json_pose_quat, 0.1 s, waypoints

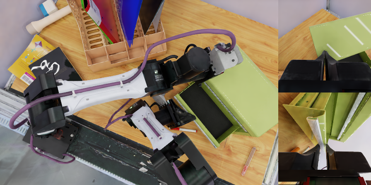R 251 -169 73, 69 -67 -27, 21 -17 96, 19. L 407 -153 205, 63 -71 -33, -75 -67 1, 0. Camera 155 1 749, 15 6 -99, 40 -92 0
{"right": {"position": [0.251, -0.169, 0.073], "rotation": [0.560, 0.731, 0.318, 0.227], "gripper": 0.019}, "left": {"position": [0.407, -0.153, 0.205], "rotation": [0.239, 0.746, -0.332, 0.526], "gripper": 0.000}}

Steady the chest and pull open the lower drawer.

{"right": {"position": [0.246, -0.162, 0.074], "rotation": [0.556, 0.739, 0.308, 0.224], "gripper": 0.000}, "left": {"position": [0.406, -0.151, 0.195], "rotation": [0.230, 0.756, -0.339, 0.510]}}
